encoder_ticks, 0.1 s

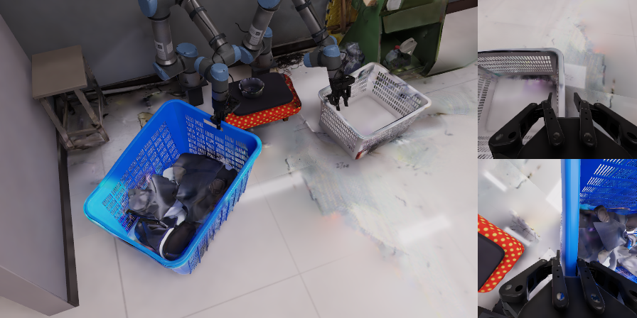R joints -71 -96 -112 -56 82 -19, 543 -219 352, 15 -9 -98, 59 -79 16, 26. L joints -56 -109 -118 -13 80 20, 617 428 308, 51 13 -85, 20 -98 -3, 49. Camera 1612 -508 1650, -54 19 -82, 35 94 -1
1243,961,772,1413,2984,1829,26,1408,813,708,1896,2959,2271,49

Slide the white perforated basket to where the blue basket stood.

1235,970,765,1416,2982,1811,0,1408,813,708,1896,2959,2271,49
